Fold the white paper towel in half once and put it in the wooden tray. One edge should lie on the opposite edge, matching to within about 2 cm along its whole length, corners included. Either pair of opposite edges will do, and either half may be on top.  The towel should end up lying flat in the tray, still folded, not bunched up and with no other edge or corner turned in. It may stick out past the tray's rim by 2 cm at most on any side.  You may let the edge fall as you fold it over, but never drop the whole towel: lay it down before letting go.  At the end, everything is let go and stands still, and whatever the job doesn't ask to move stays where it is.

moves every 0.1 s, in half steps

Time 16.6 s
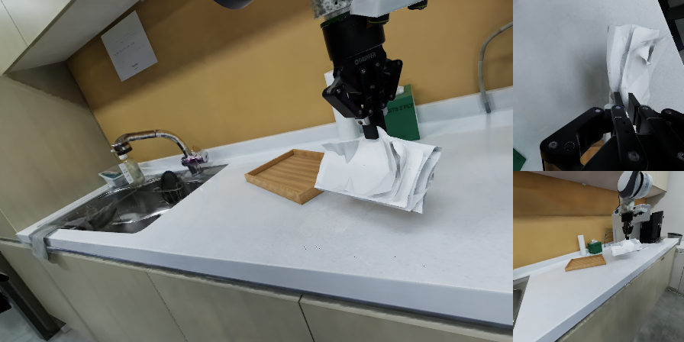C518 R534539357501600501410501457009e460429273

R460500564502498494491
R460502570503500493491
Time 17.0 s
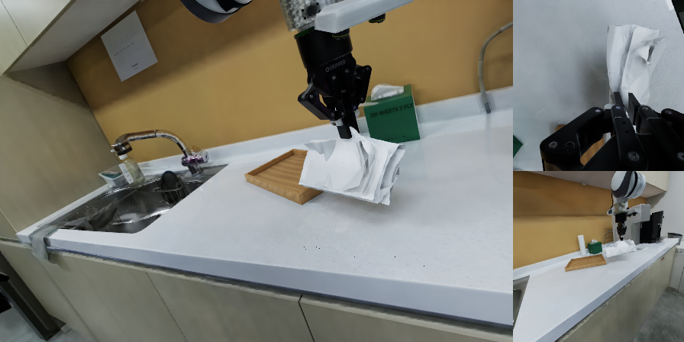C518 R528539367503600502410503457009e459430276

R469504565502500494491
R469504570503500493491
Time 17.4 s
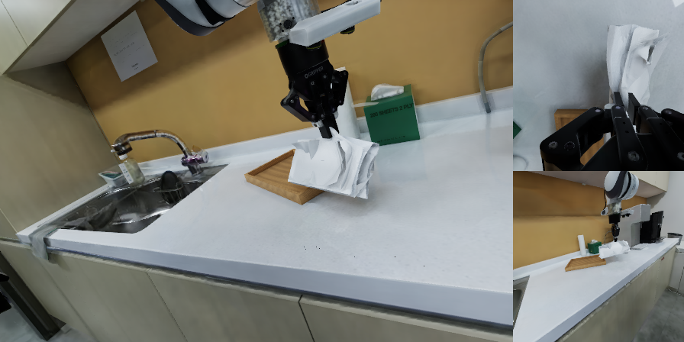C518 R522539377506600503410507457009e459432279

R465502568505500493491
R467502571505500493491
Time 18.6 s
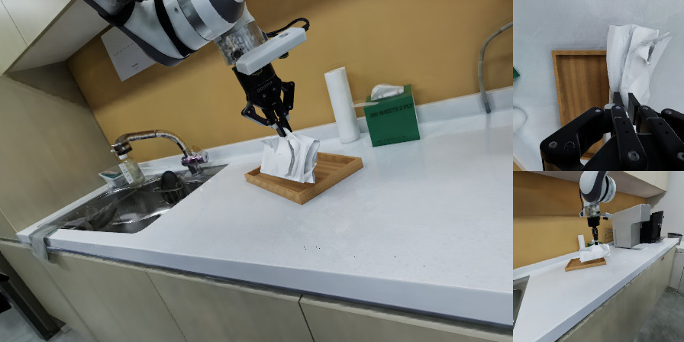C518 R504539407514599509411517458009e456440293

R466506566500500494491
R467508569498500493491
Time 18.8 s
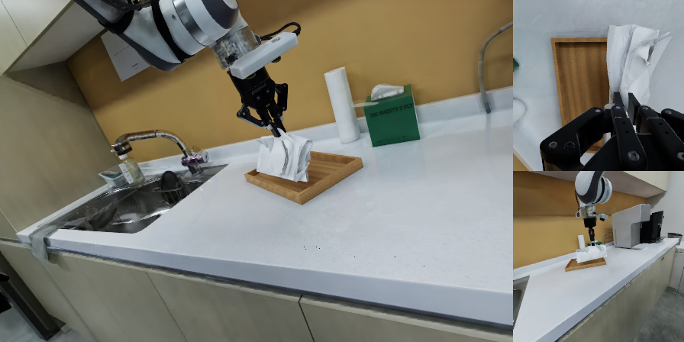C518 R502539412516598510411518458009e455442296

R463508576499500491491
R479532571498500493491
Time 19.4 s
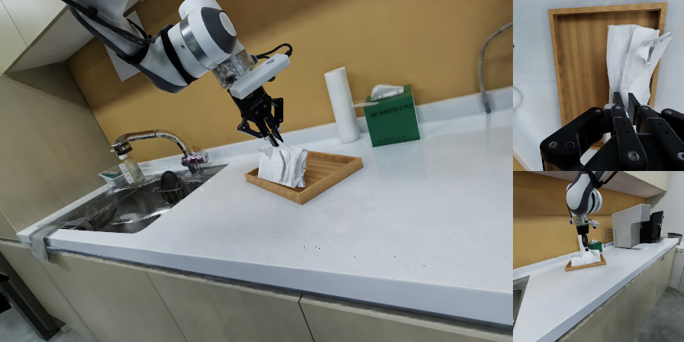C518 R500548424520598510412522459009e456453305

R559534535
R564538535
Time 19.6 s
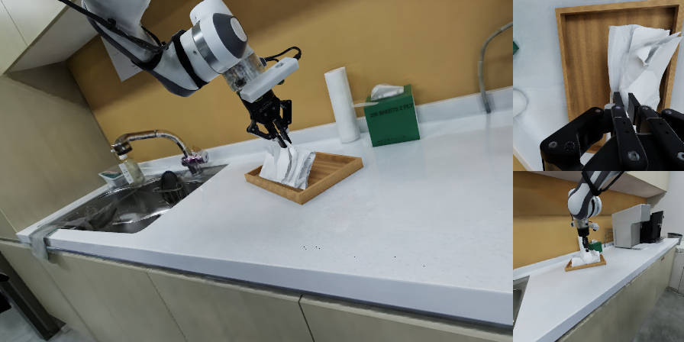C518 R505551426520597510411523460009e458457308

R562542534
R549536529
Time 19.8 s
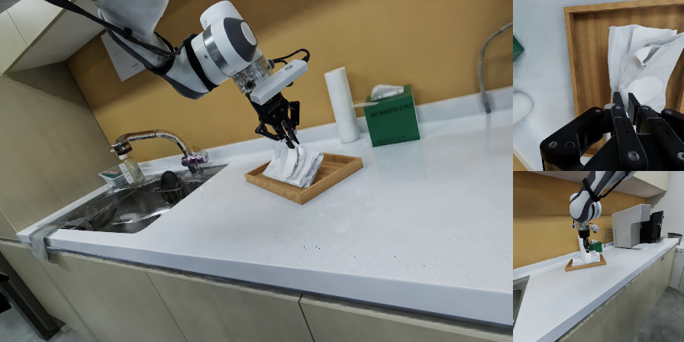C518 R510554428521597511411523461009e460462310

R541540526496494499491
R534538524496494500491
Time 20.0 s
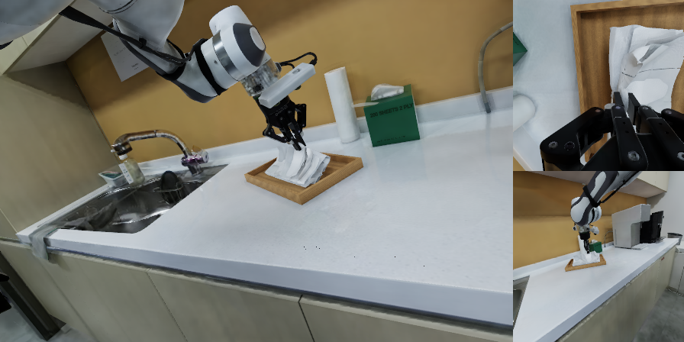C518 R513557430521597511411523461009e462466312

R529536520496494500491
R522528515497494501491
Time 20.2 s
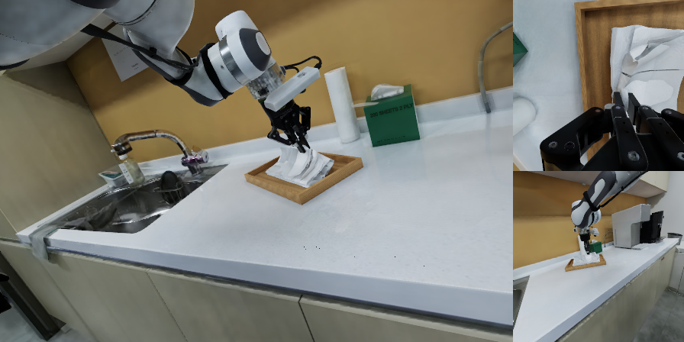C518 R515560431521597510411523460009e463470313

R517524513497494501491
R512520509497494501491
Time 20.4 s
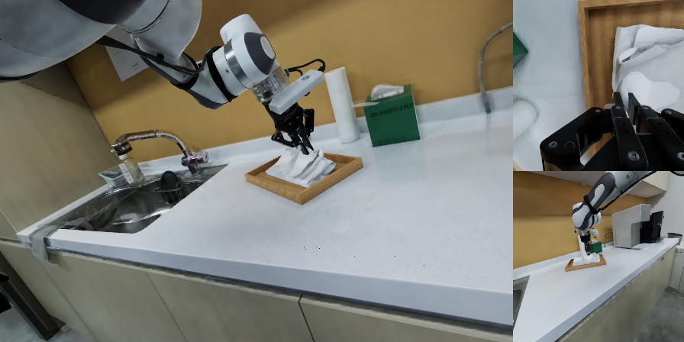C518 R517562432521597510411524461009e463472314

R508518507497494501491
R506518507497494501491
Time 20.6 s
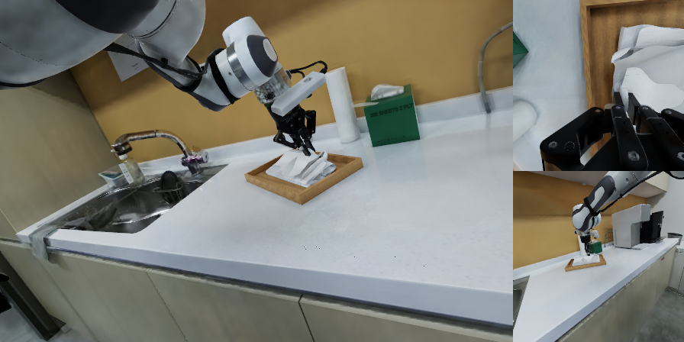C518 R517563432521597511411524461009e464474314

R506518507497494501491
R507518505497494501491
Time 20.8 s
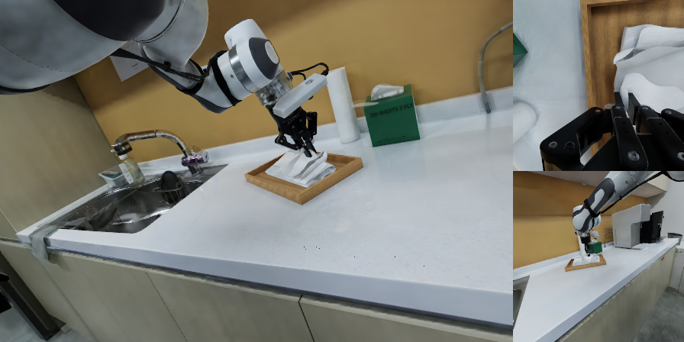C518 R518564433521597511411524461009e464475315

R505518504497494501491
R503512503497494501491
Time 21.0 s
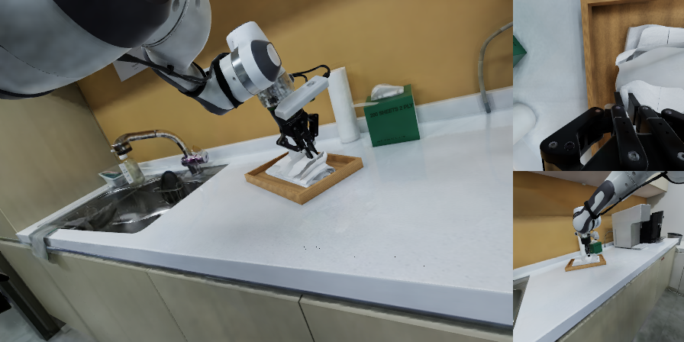C518 R518566433521597511411524461009e464476315

R501506503497494501491
R499502502497494501491
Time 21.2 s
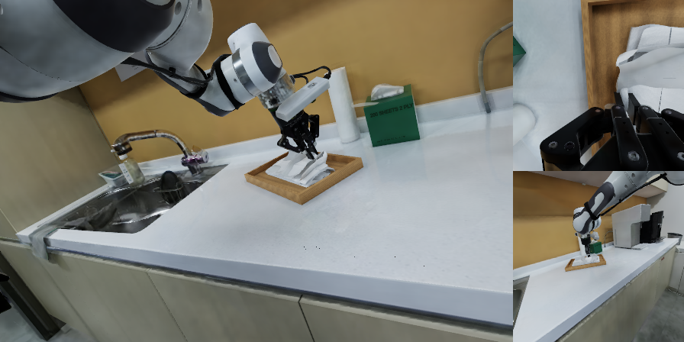C518 R519566433521597511411524461009e465477315

R497500501497494501491
R498500499497494501491
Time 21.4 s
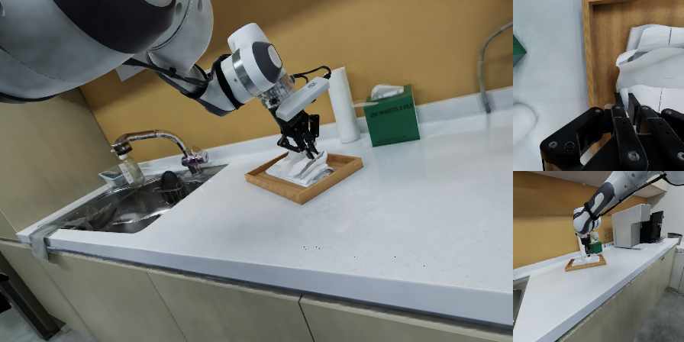C518 R519566433521597511411524460009e465477315

R498500499496494500491
R496500499497496503491
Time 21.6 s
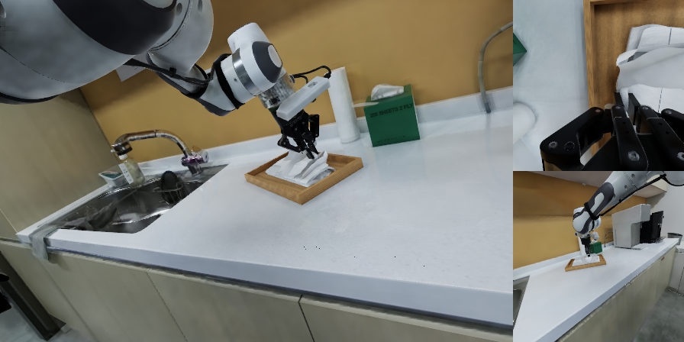C518 R519566433521597510412524459009e465478316

hold
R496502500
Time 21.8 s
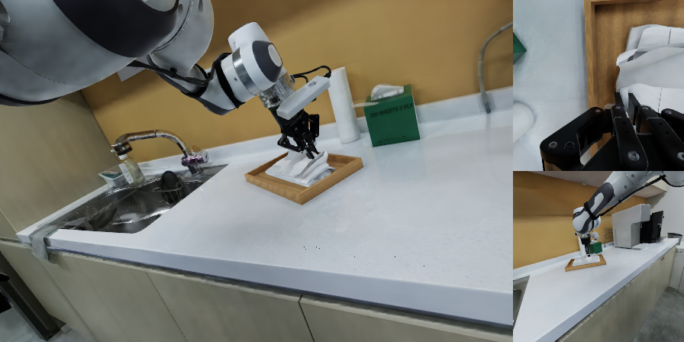C518 R519566433521597510412523458009e465478316

hold
hold
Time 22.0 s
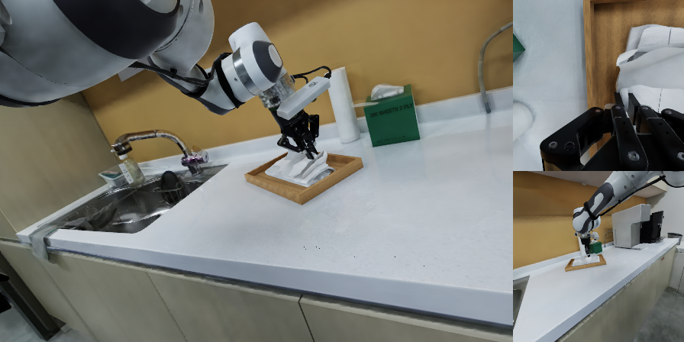C518 R518566433520597510412522458009e465478316

R500500500500500500514
R500500500500500500513
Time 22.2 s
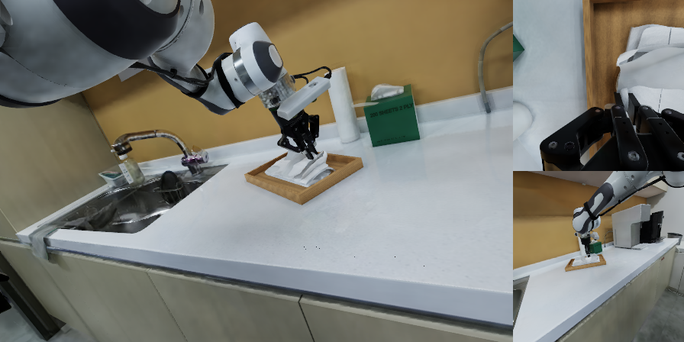C518 R518566433520598510412522458013e465478316

R500498500500500500513
R500500500500500500505
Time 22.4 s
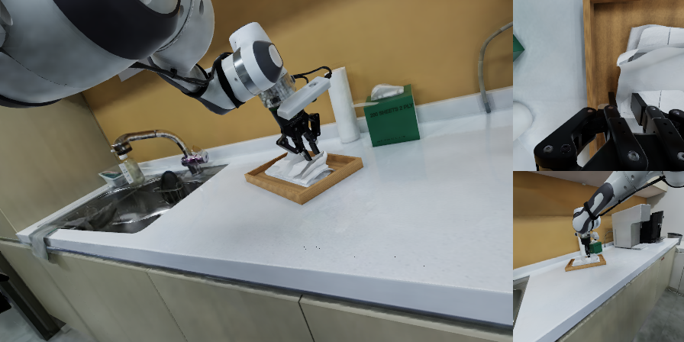C518 R518566433520598510412522458022e465478316

hold
hold
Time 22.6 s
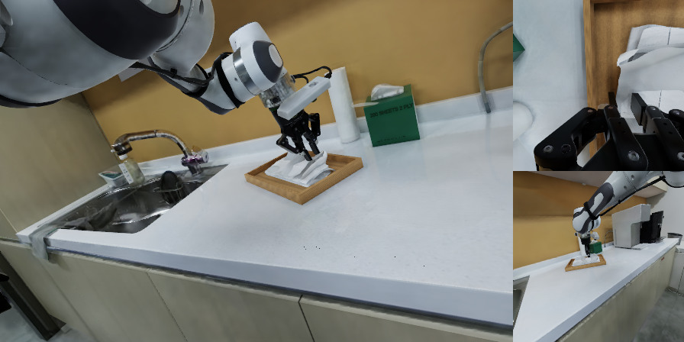C518 R519566433520598510412522458022e465478316

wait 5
R496468499
R493436495
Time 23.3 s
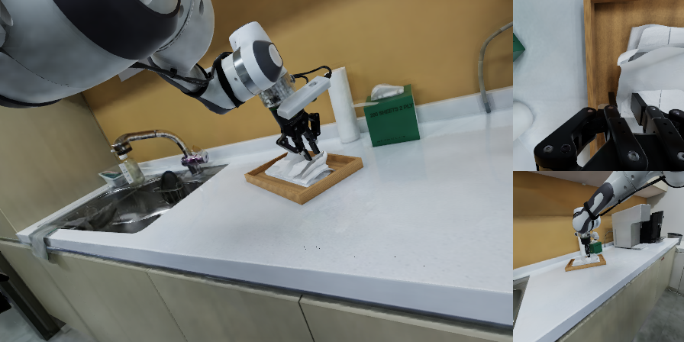C518 R519565434520597510412522458022e465478316

R477400487498500499538
R462376477498500499538
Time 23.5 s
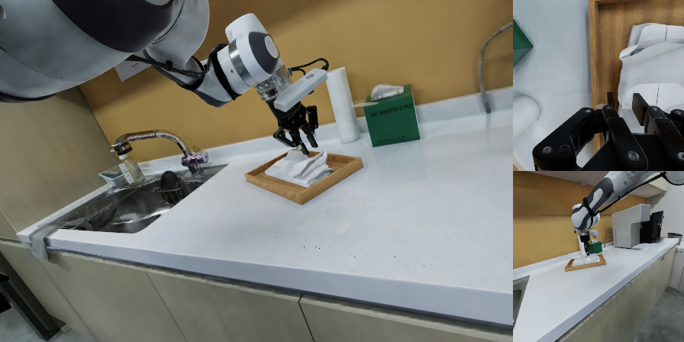C518 R518559434520597511412523458030e464476315

R432366459497500501535
R409372442497500503526
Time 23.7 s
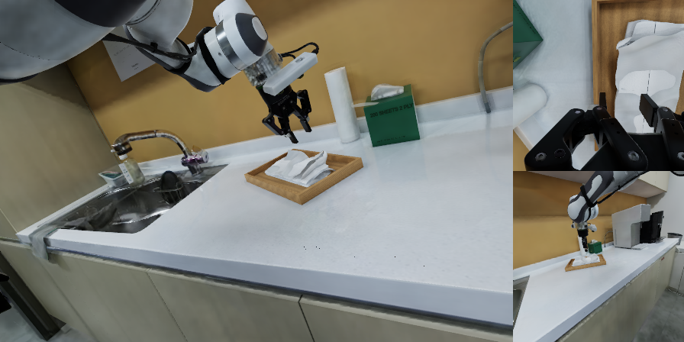C518 R514549435521597511413524457047e462470313

R392380424494502504518
R381386414494504504509
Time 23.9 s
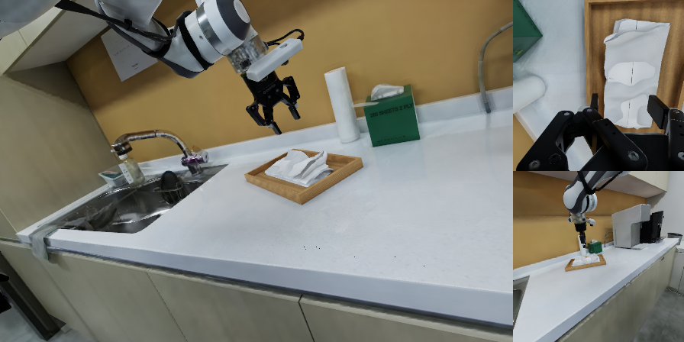C518 R508540432520597511413523456060e459462310

R409422424496506505500
R441458437497506503500
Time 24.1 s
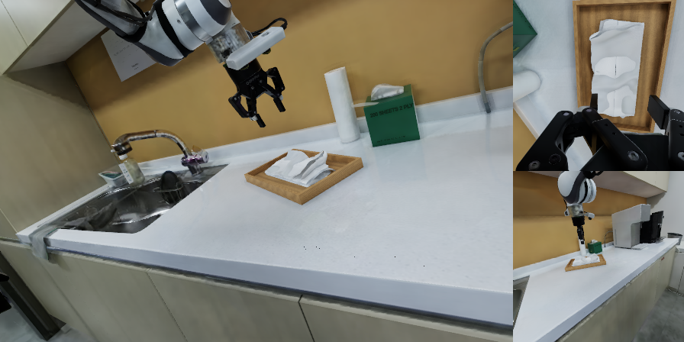C518 R501533429519598511413522456061e456455307

R471488448497506503500
R485506460
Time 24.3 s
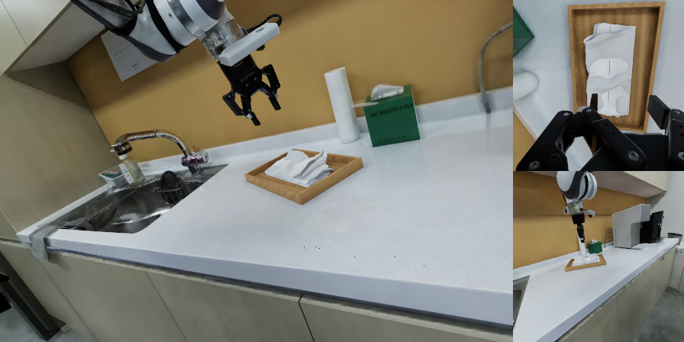C518 R499532427519598510413521456060e455452305

R491508469
R492504476
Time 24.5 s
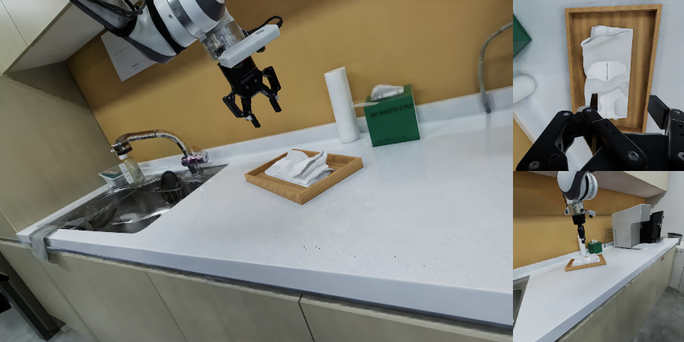C518 R499532426519598509412521457060e455451305

R493500480
R493504485
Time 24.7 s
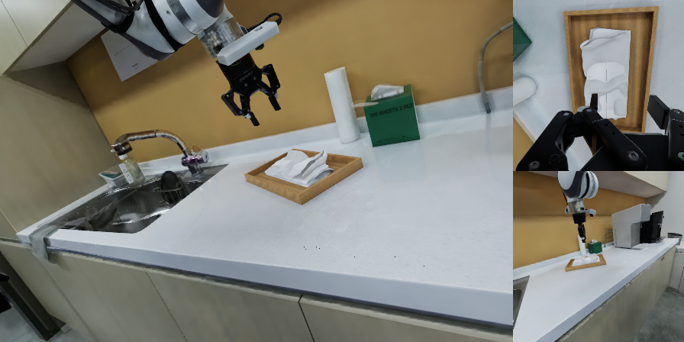C518 R499531425519598509411521458060e455450303

R494510489
R496516494
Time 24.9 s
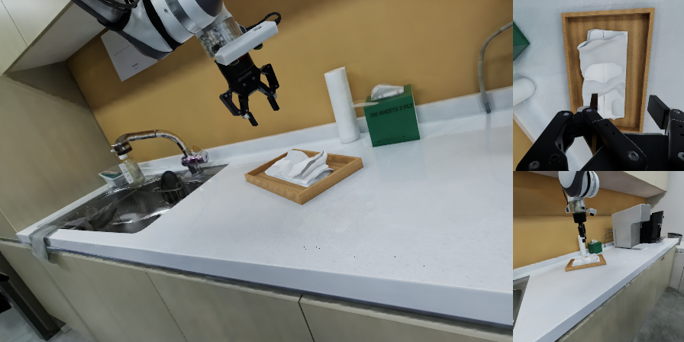C518 R498531424518598509411520459060e455449302

R501514498
R504508501
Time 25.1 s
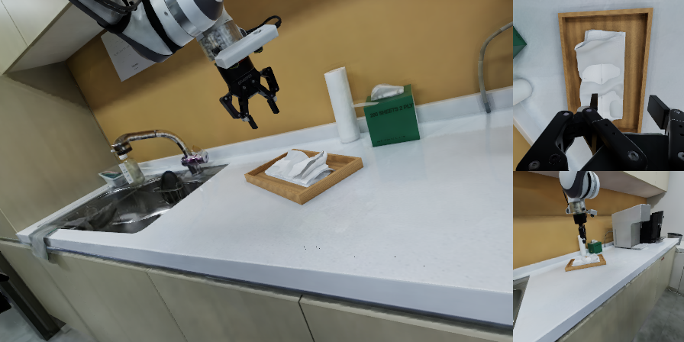C518 R497533423518598509411520459060e455449302

R505502504
R505498504
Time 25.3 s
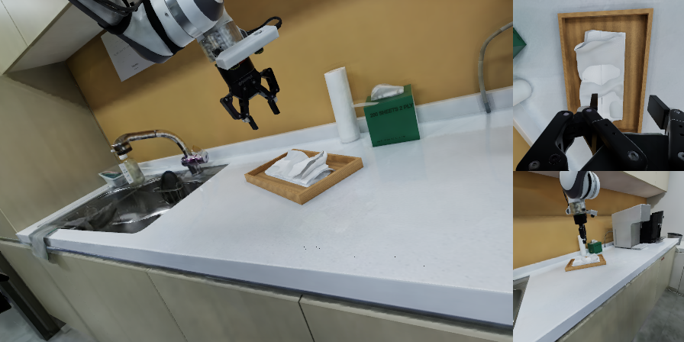C518 R498533423518598509411520458060e455449302

R505498504
R502498505
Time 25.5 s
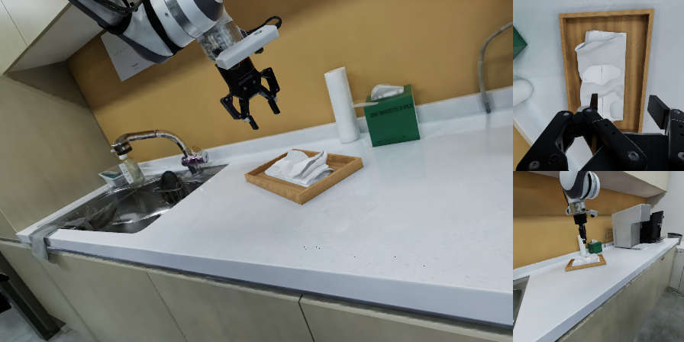C518 R498533423518598509411520458060e455449302

R502498505
R502498505
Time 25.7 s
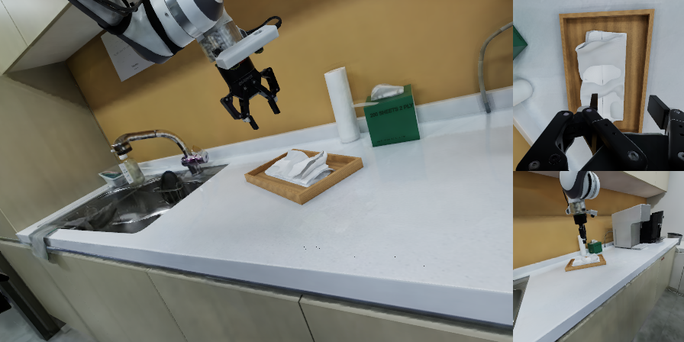C518 R498533423518598509411520458060e455449302

R502498505
R502498505
R502498505
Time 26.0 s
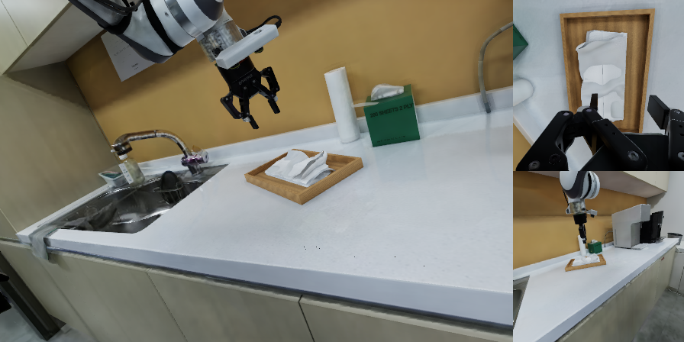C518 R498532423519598509411521458060e455449302

hold
hold
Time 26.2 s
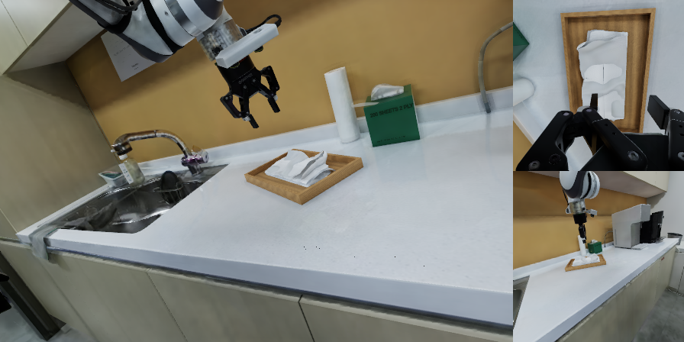C518 R498532424519598509412521458060e455449302

R500504500
R500504500
R500506500
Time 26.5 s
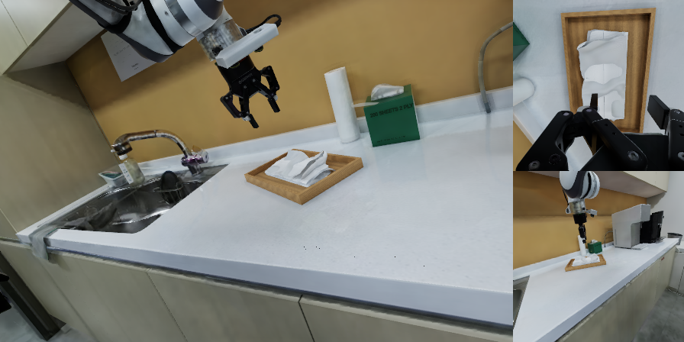C518 R498532424519598509411521458060e455449302

R500504500
hold
